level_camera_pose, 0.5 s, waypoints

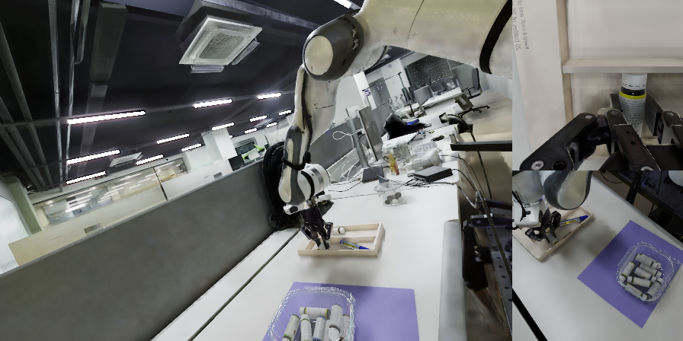R 110 416 792, 0 100 0, 76 0 -65, 23. Camera 434, -3 6 100, 92 38 0
R528604448500600500576500435023

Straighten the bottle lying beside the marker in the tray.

R527587447498600497566499425000
